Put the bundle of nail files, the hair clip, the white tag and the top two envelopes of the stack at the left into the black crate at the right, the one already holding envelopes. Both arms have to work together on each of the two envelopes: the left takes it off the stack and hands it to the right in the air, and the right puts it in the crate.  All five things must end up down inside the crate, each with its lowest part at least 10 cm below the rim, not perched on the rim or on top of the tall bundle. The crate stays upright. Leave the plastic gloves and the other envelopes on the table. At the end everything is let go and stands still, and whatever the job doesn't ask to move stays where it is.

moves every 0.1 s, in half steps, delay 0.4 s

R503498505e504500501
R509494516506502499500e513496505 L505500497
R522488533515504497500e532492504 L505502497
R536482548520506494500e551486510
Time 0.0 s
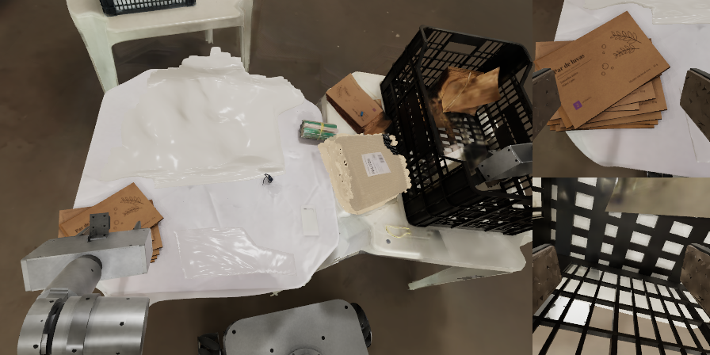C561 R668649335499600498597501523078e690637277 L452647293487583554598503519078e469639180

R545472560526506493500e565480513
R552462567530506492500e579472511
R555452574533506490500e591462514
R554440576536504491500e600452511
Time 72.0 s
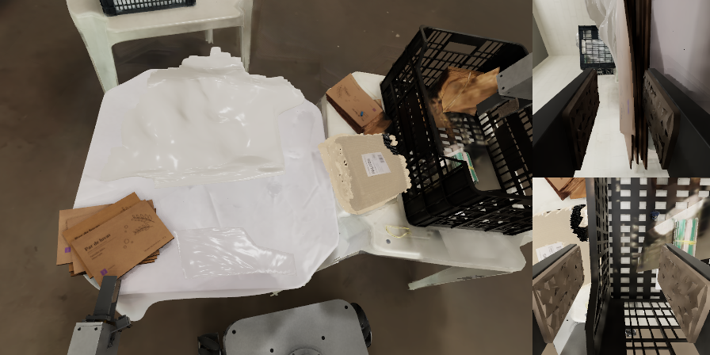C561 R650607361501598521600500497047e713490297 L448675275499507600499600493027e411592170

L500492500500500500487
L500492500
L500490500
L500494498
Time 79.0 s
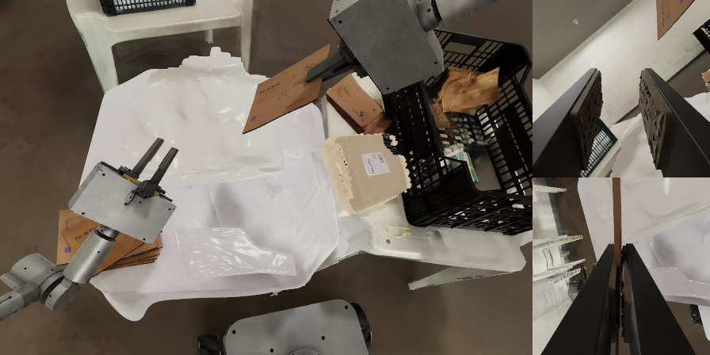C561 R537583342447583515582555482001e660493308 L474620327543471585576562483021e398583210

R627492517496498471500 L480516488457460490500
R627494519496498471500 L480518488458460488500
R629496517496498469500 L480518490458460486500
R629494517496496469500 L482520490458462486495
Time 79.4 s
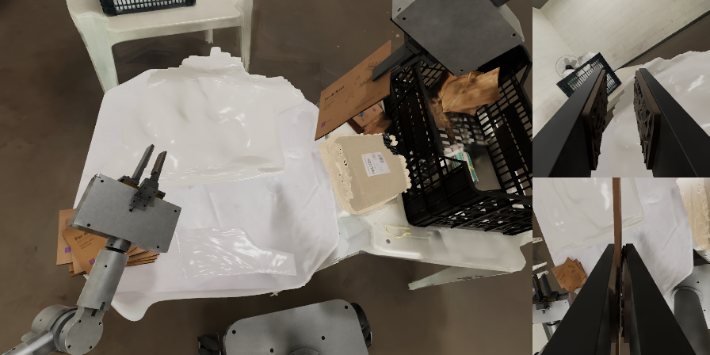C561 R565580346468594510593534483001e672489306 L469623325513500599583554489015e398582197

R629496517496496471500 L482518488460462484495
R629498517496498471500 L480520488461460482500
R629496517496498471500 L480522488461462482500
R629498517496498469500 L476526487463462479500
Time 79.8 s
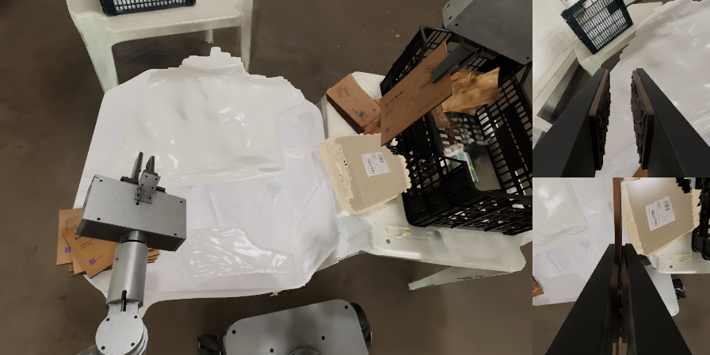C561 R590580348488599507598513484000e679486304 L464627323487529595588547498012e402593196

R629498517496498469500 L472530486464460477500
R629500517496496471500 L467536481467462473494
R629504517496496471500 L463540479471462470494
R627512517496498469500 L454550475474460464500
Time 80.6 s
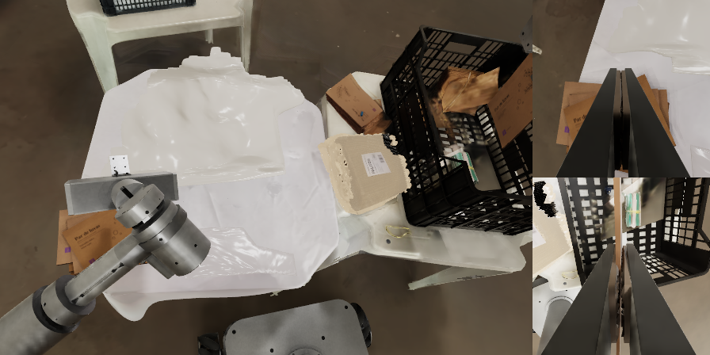C561 R650579357536593501593464491001e690485301 L449642314464584541591522535000e422619223

R588590511495496475500 L458576494489476475500
R556610505498498481500e457536545 L468572506494488487500
R528622501498498487500e447546551 L480564517
R513626498498498489500 L492548509
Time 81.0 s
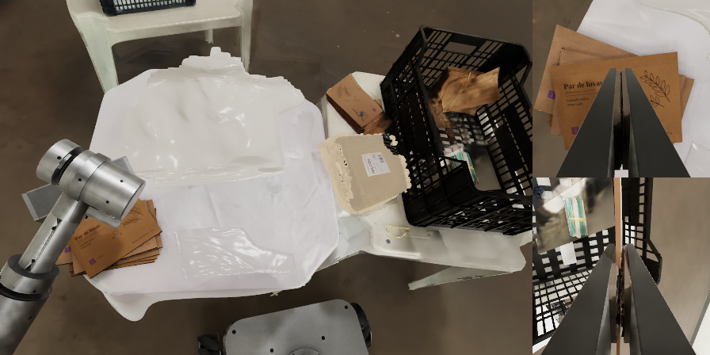C561 R674585360555583499583445494001e691486303 L439654309479596521583506556000e426624219

R509628498498500491500 L500534498
R511620498497500493500 L509518487
R513610498 L514504480
R515594499498498498500 L514500480
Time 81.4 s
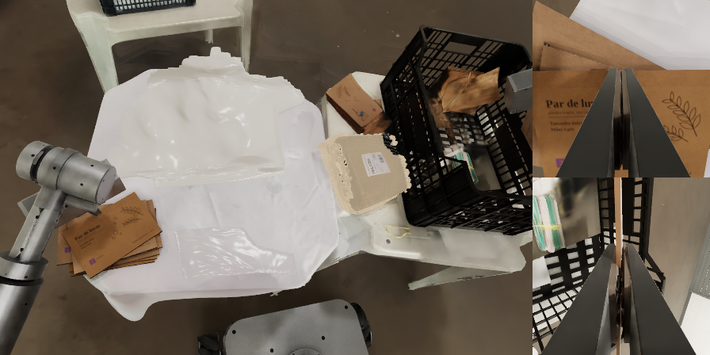C561 R687612361567574498574433497001e683495313 L432670310489598514577500564000e429627215

R517582497 L514502482
R517564497498500498500 L508502491
R517552497
R513536498
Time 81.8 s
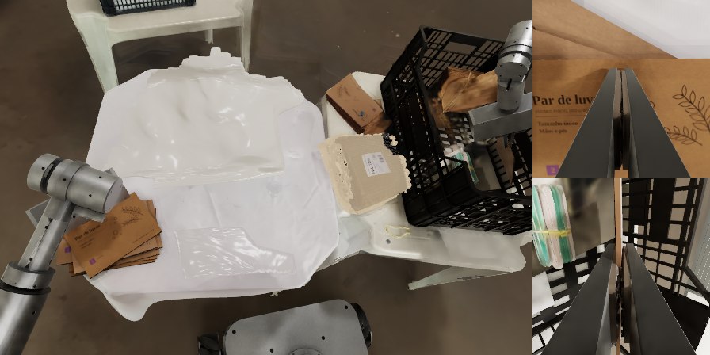C561 R690636361570571498571430497001e674510323 L434673308489598514577500564000e430628212

R509524498
R504512499500500500526
R502504500500500500526
R500500500500500500511
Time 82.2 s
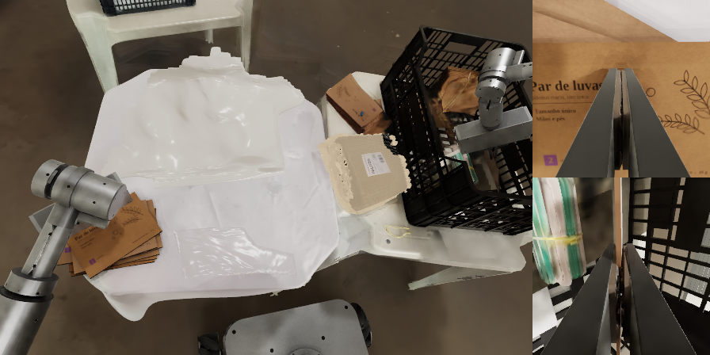C561 R693649361571571497571429498001e672518328 L436674306489598514577500564000e431628211

hold
hold
hold
hold
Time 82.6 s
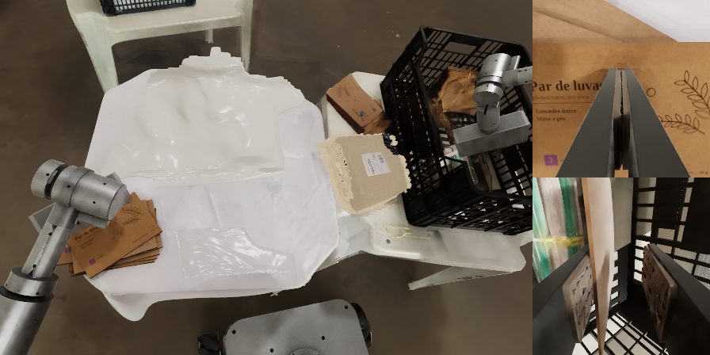C561 R694652361571571497571429498026e672520328 L435674306489598514577500564000e431628211

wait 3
R485486501 L489502516
R471472502 L477504532
R473444503501500516500 L466502550
R477422502501500535500 L460502561
R487418504503500547500 L466508550
R494422501503502558500 L477516536
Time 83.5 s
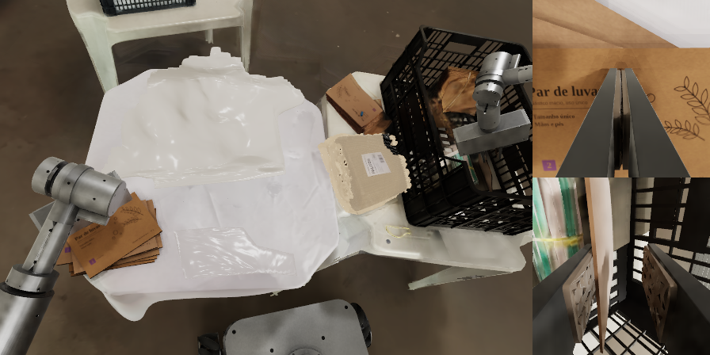C561 R692650361571571498570429498026e674518327 L434674308489598513577500564000e431628213

R493446503504502562500 L497510507
R493470503504502562500 L513502486
R453460499510502551507 L514500480
R414444500516502542507 L514502482
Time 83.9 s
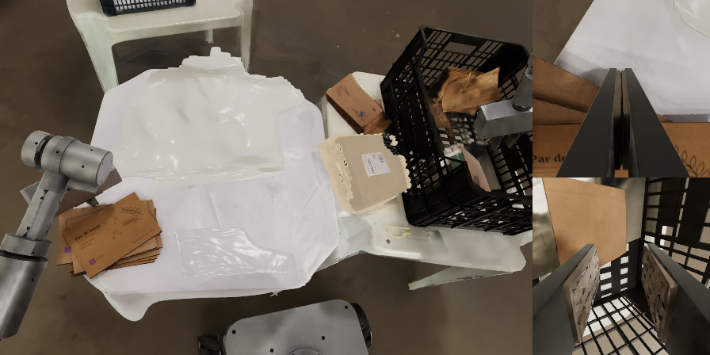C561 R688634361548587498587452499026e692504317 L427676318488598514577500564000e429626220

R398438500517498526509 L508502491
R402440499517500509507
R411448499514498503507
R424454502512498500505
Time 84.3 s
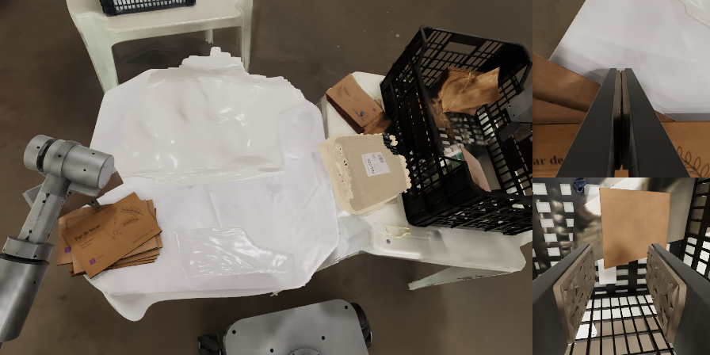C561 R680625361509600503600491497032e721499302 L428677317488598514577500564000e430627219

R439464500510498500500
R449470498508498500500
R465478499506498499505
R477486502504498499505
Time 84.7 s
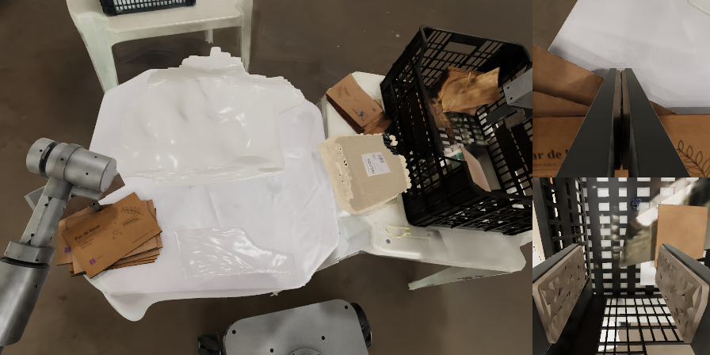C561 R661614361501599515600500496045e721495298 L429677316489598514577500564000e430627219

R488494500
hold
hold
hold
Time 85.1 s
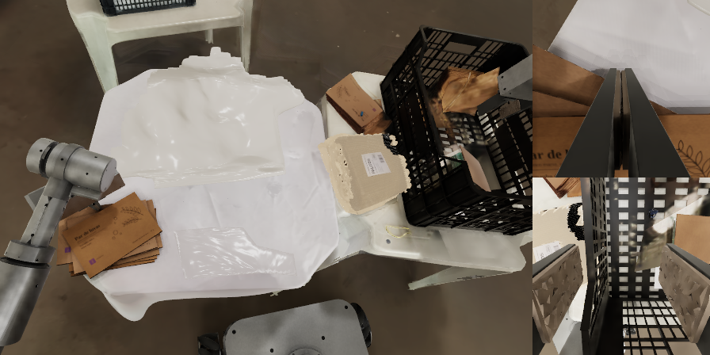C561 R651608361501598520600500497049e716492298 L429677316489598514577500564000e430627219

L503500496
L505500493
L508500491
L508500491
L508500491
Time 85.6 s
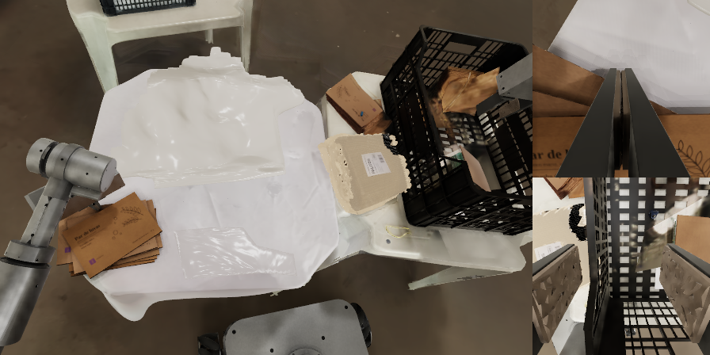C561 R650607361501598521600500497050e715492298 L429677316489598514577500564000e430627219

L508500489
L505500493
hold
hold
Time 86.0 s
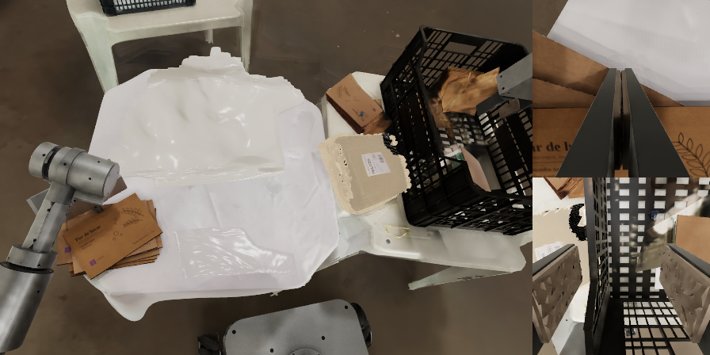C561 R650607361501598521600500497050e715492298 L430677314488598514577500564000e431628217

hold
L497500504
L495500507
L497500504
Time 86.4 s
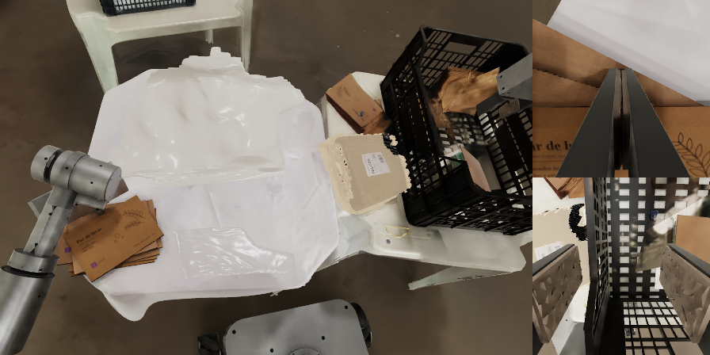C561 R650607361501598521600500497050e715492298 L431677313488598514577500564000e431628216

L500502500
L503502494
L507500493
L508500491
L508500491
L503500494
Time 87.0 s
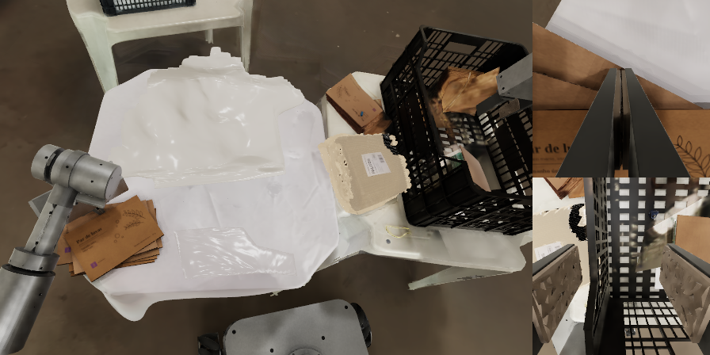C561 R650607361501598521600500497050e715492298 L431677314488598514577500564000e431628217

hold
hold
hold
L505500497
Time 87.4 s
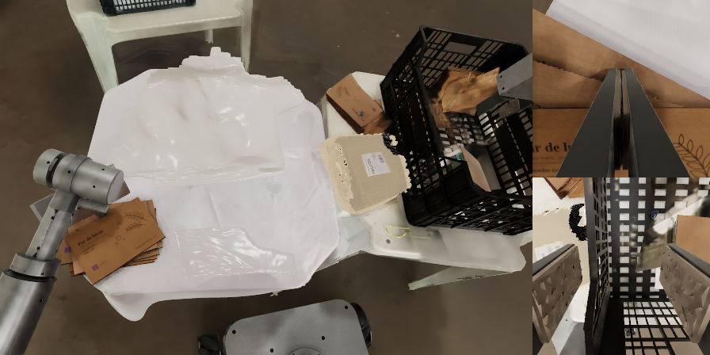C561 R650607361501598521600500497050e715492298 L432677312488598514577500564000e431628215

L505500495
L505500493
L505500493
L503484494
L503468496
L513460484
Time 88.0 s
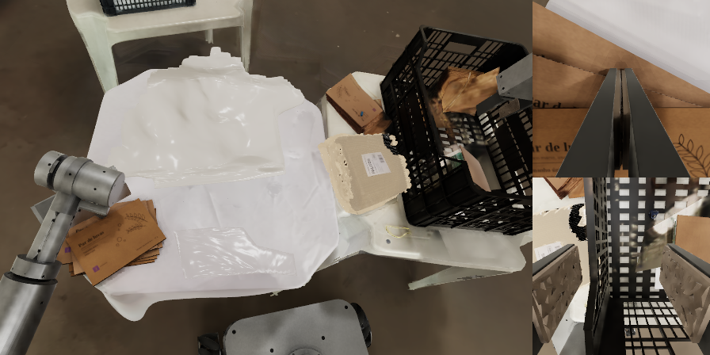C561 R650607361501598521600500497050e715492298 L433677311488598514577500564000e432629215

L524456472
L526466472
L523476474
L516482479
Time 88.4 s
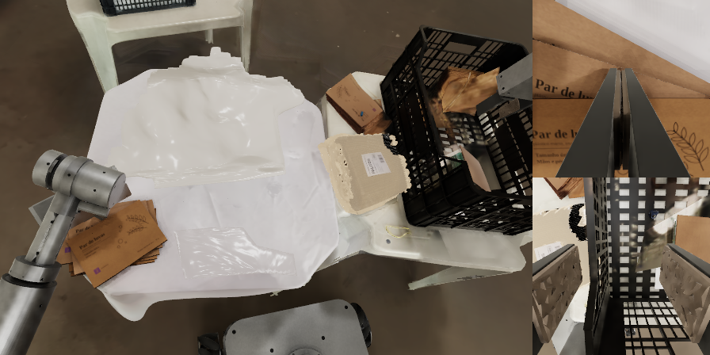C561 R650607361501598521600500497050e715492298 L434673309488598514577500564000e432629214

L511488486
L505496493
hold
hold
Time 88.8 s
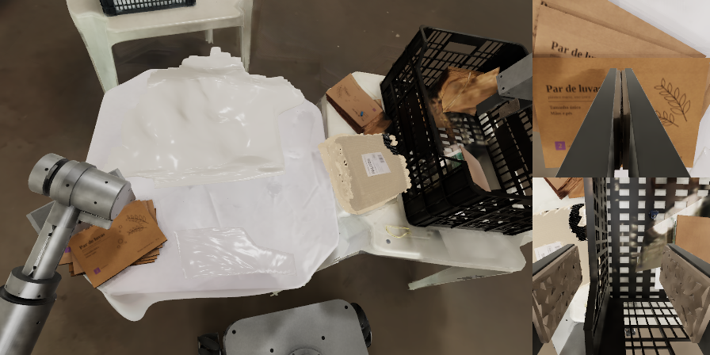C561 R650607361501598521600500497050e715492298 L439666304488598514577500564000e432629213

hold
L499500494501508504514
L498500487502514511506
L496500477503524517500
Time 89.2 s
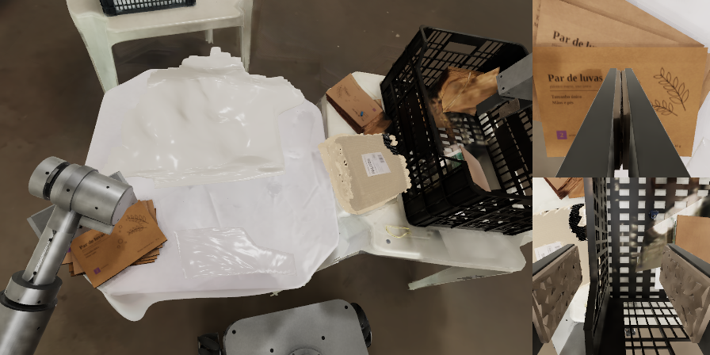C561 R650607361501598521600500497050e715492298 L440665302488598514577500564000e432629212

L498498469502534523500
L495498460502540529508
L494500458504546531508
L495502454504548531507
L495500452504546531505
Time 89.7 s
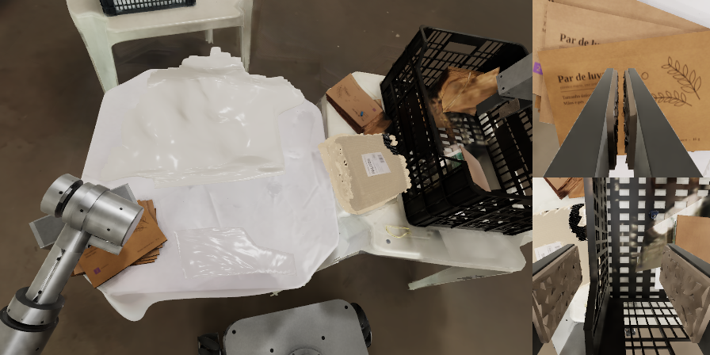C561 R650607361501598521600500497050e715492298 L441664299481597518585507552002e430627206

L495500452506546534506
L497502455506548534505
L497504455508548532500
L496504458510546533500
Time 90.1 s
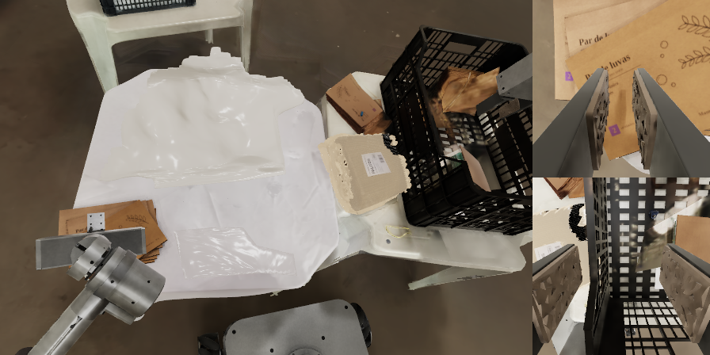C561 R650607361501598521600500497050e715492298 L440664291468589531594527521014e422619191

L496506456510546533506
L497506461512546533506
L497508463514546533500
L497510465516546532500
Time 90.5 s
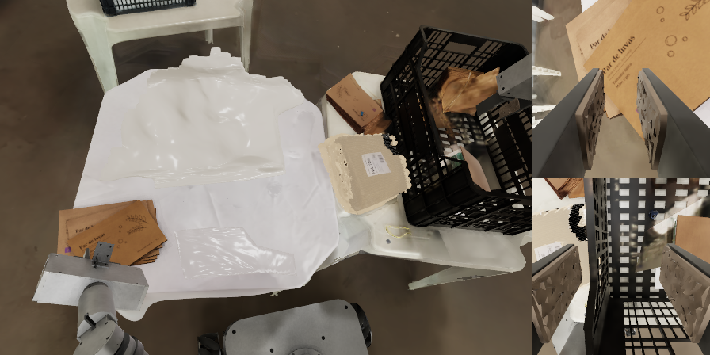C561 R650607361501598521600500497050e715492298 L440663284461579548588547494020e416604174

L500510467517546530500
L500510469518546532500
L499510475521546530500
L500510478521546529500
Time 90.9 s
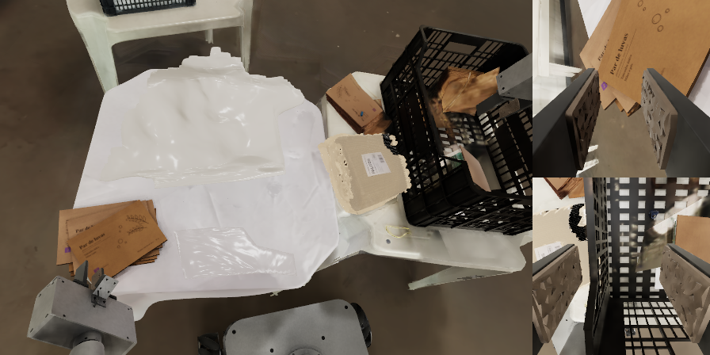C561 R650607361501598521600500497050e715492298 L440663277464562570567569473025e412583160

L502508480521544529500
L503508482521542527500
L503510484522538525500
L502512488520534522500
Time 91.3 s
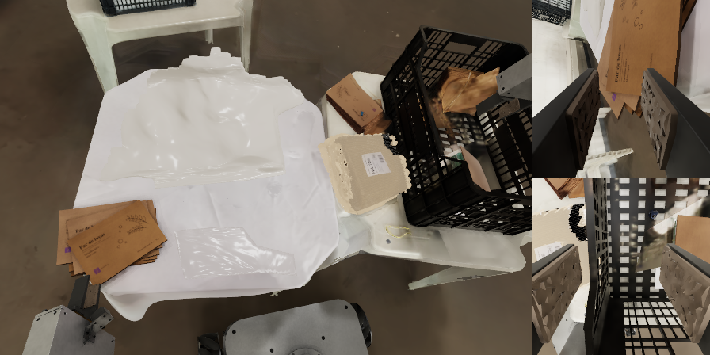C561 R650607361501598521600500497050e715492298 L440665270482541589535587466025e408569158

L502516490521528518500
L503518494522524514500
L503528505519512506500
L502532513520502500500
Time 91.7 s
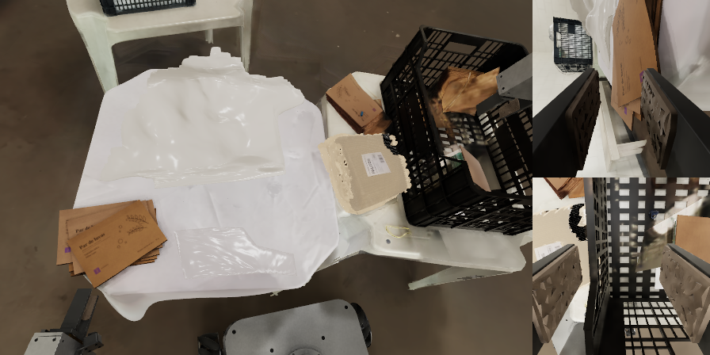C561 R650607361501598521600500497050e715492298 L440667267502527596511596473025e405568164

L505518517513500498500
L506504522
L504500513
L501500504
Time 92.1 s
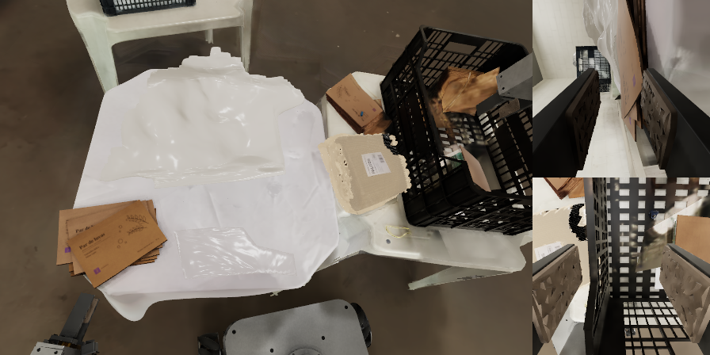C561 R650607361501598521600500497050e715492298 L440672266516511598497599489025e405578169

hold
hold
L502502513
L503504525
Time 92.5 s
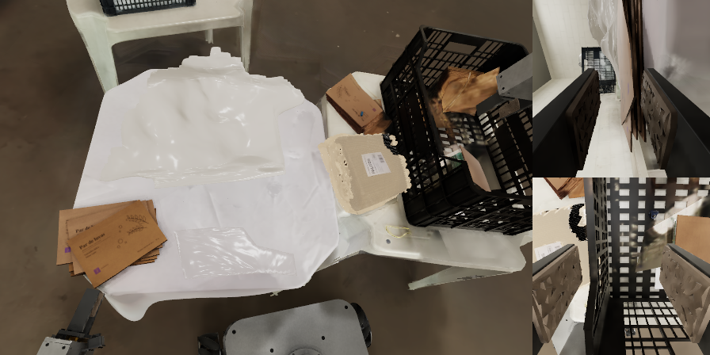C561 R650607361501598521600500497050e715492298 L441674268516508598498600493025e406584170

L506502534
L506500534
L505498527
L504498521
L502498513500500500486
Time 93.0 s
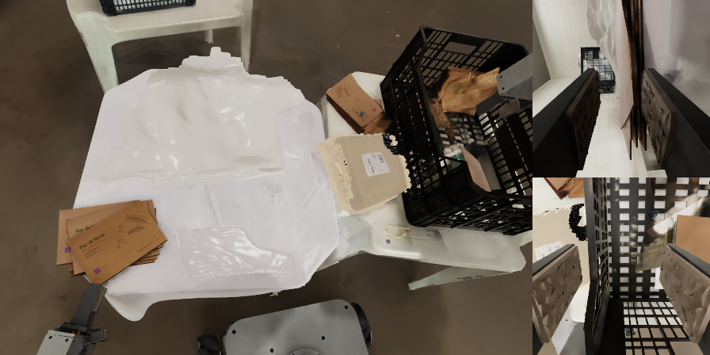C561 R650607361501598521600500497050e715492298 L442675272516508598498600492025e406585171

L499496504500500500486
L500494500500500500484
L500492500500500500487
L500490500
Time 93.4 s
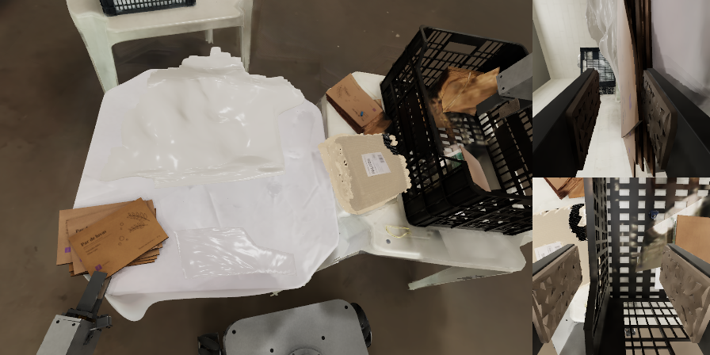C561 R650607361501598521600500497050e715492298 L443675277516508598498600493020e406586173

L500490500
L498496500
hold
hold
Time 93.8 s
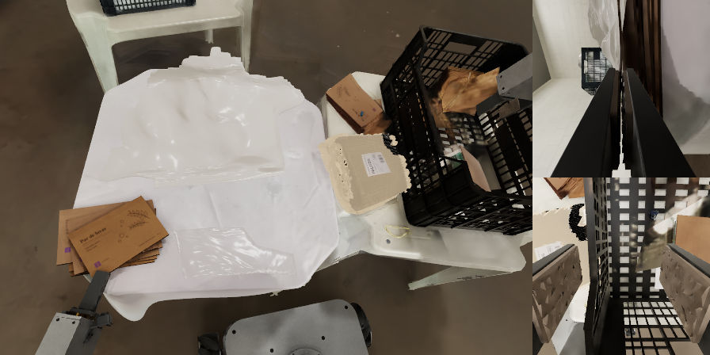C561 R650607361501598521600500497050e715492298 L443673277516507598499600493000e406586173

hold
R482500497499504504500 L511482506498500498500
R463498491501506506500 L520466512497500495500
R434496483502508511500 L536446523491498492500
R413496477501510515500 L551432532488496488500
R394496471501512516500 L566422539485494481500
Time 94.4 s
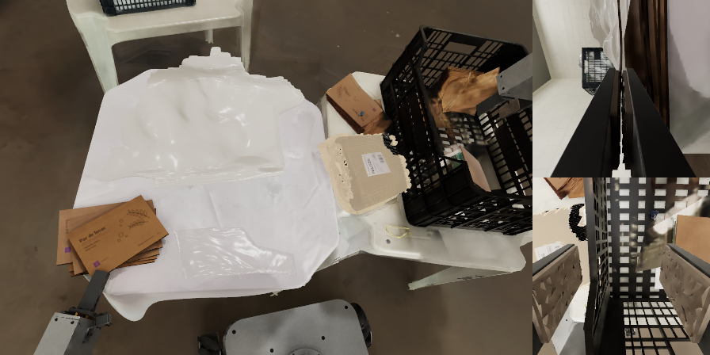C561 R649607361501598521600500496050e714491298 L443671278516508598499600492000e405584173

R380496466500514518500 L578418548480492478500
R376494466500512518500 L583416553478492475500
R376494466500514518500 L587420554478492475500
R374494465500514518500 L589424554479492473500
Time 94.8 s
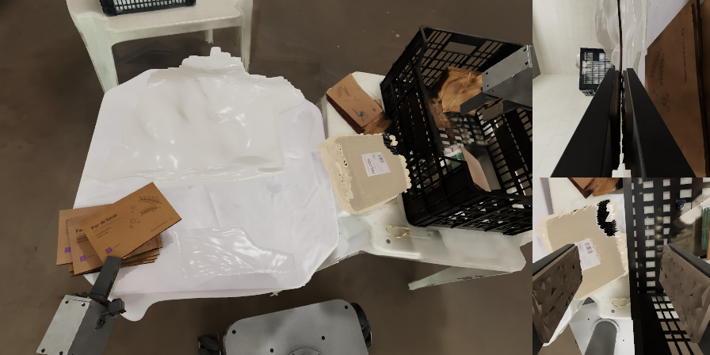C561 R634607357494597522599509488050e708490300 L453659284515513598507599486000e403577172

R374494465502512519500 L591424556477492471500
R374496465502514519500 L594422559477492471500
R376496466500514518500 L596422560479492470500
R374494465500514518500 L593426557481492472500
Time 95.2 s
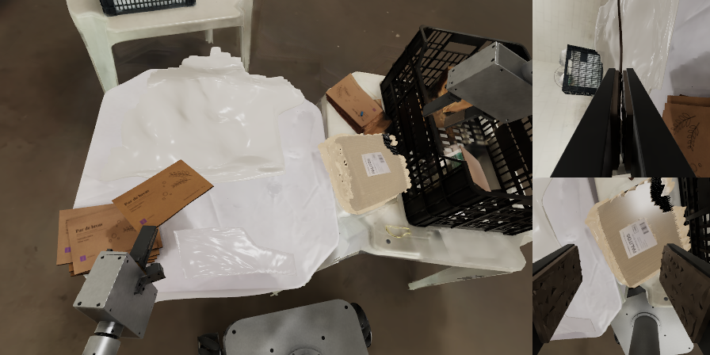C561 R610606350484596523595522478050e696488303 L469643294512525596522594472000e404574169

R375496463502514519500e397488472 L587428554482494476500
R375496463502512519500e395490465 L581434546486496479500
R376494466501512516500 L572442540487496481500
R386496470501512516500 L555452533491498484500
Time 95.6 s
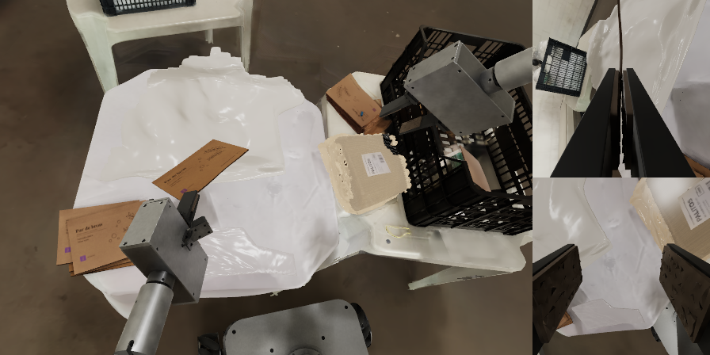C561 R580604343471592528586537466050e675485302 L489626308511541590545579458000e408597185

R394498469501512516500 L546458527494498489500
R410498472502510513500 L531474518493498493500
R423496477502508511500 L524478515497500493500
R440498484502506509500 L511490508
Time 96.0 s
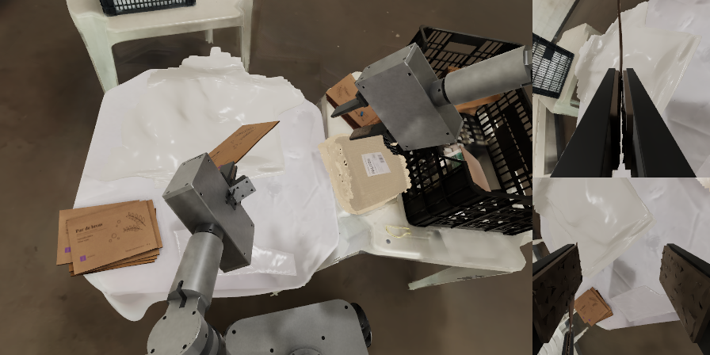C561 R556603337463587532577548458050e656484296 L503616316513550586557567452000e418616216

R454500487501504506500 L504498501
R465500489501504504500
R471500492501504504500
R485500495
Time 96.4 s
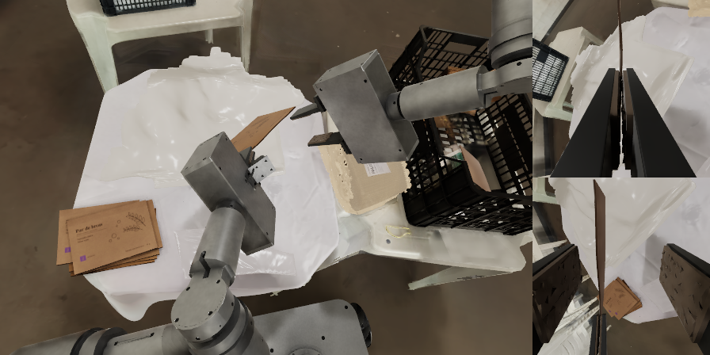C561 R534602330456582536566557452050e639485288 L510609320516552584562561450000e427621232

hold
hold
hold
R493514507500500500491
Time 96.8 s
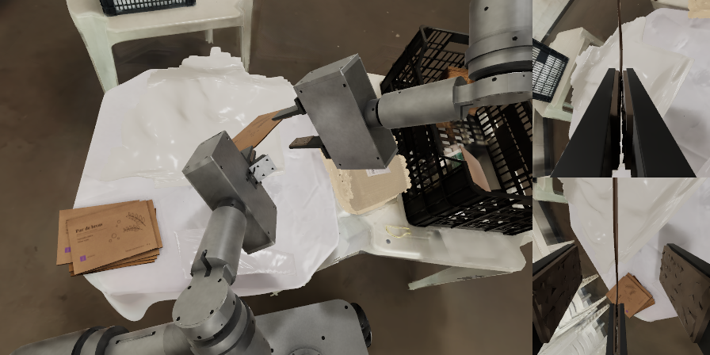C561 R526602328454580538563560450050e633486284 L511609320516552584562561450000e428621232

R483530515500500500491
R480538517500500500486
R479540516500500500488
R483530513500500500492
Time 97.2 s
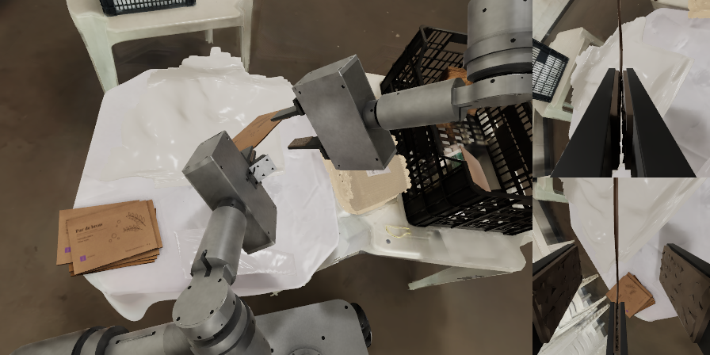C561 R526602329453580538563560451047e632487284 L511609320516552584562561450000e428621232

R490520508498500500494
R495510505500500500471
R498504502500500500473
R500500498500500500493
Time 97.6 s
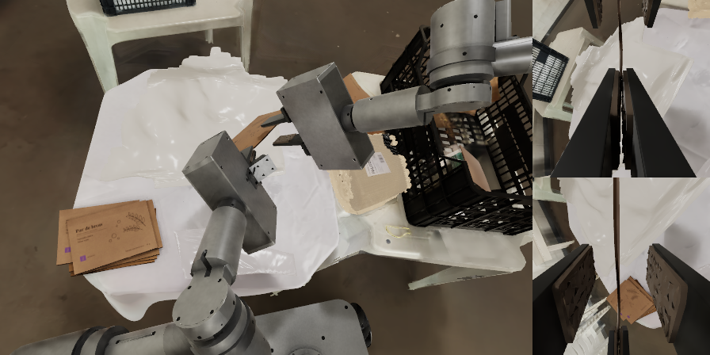C561 R522609332453580538562560450031e627492286 L511609320516552584562561450000e428621232

hold
hold
hold
hold
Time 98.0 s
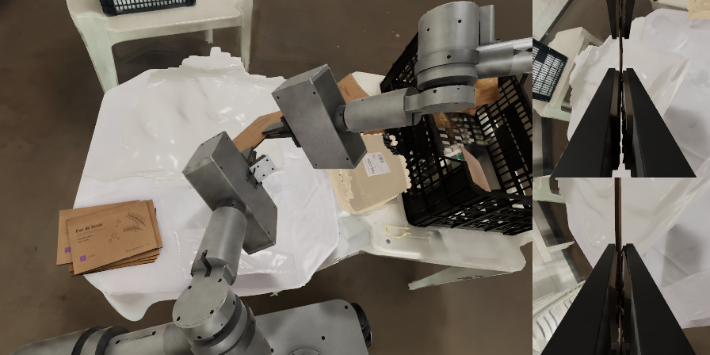C561 R521611333453580538562560450001e626494287 L511609320516552584562560450000e428621232

hold
hold
hold
L500500500500500500528
L500500500500500500528
L500500500500500500512
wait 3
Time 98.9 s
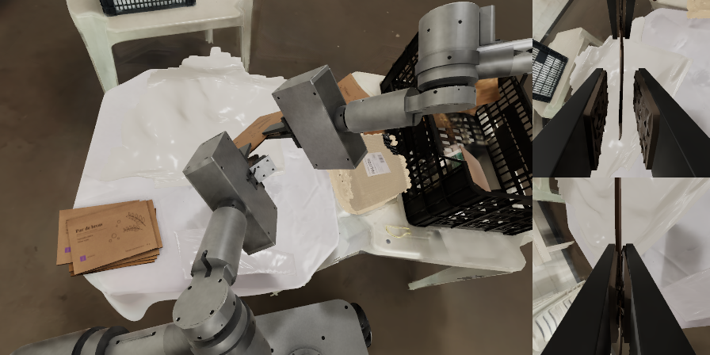C561 R521611333453580538562560450001e626494287 L511609320516552584562561450021e428621232

R511488496 L495490485
R522472490498500498500 L492478468
R550460493498496491500 L478478447493492497500
R576454498496494487500 L462484432487484493500
R600454509493494482500 L447516449476472487495
R617456517490494478500 L431550468466460485495
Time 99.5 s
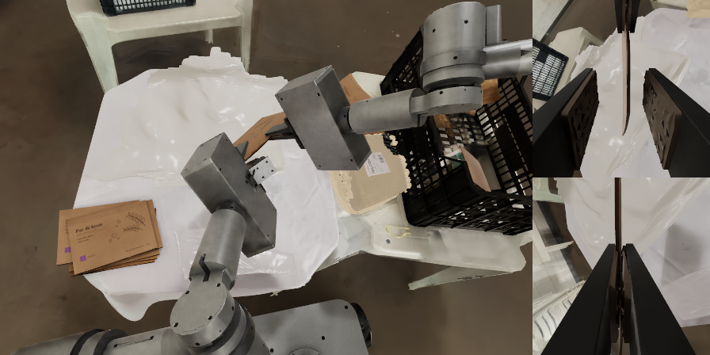C561 R523609332454580538563560450001e629492287 L510608318516552584562561450028e428621232

R622462522488494477500 L427560476464458485494
R623468526490492476500 L427560476465458483495
R625472526490492476500 L427560476463458483495
R625474526489492475500 L429562476463458483500
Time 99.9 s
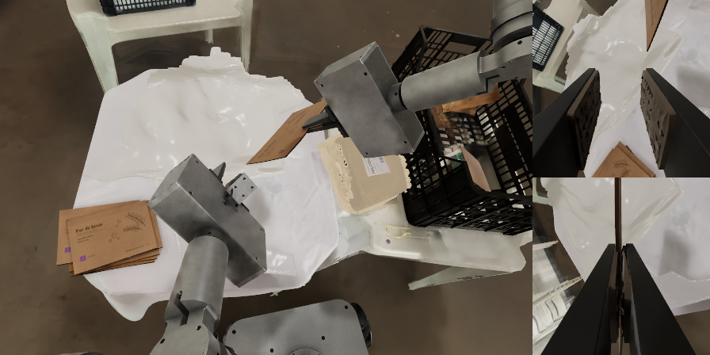C561 R537601332460585534571552452001e642486291 L502607307508561579571552453024e432624233

R625478528489490473500 L429560476465458483495
R625480526489490473500 L427560476465458483500
R627484527489492473500 L427560476463456483495
R627486529491492474500 L429560476463456483500
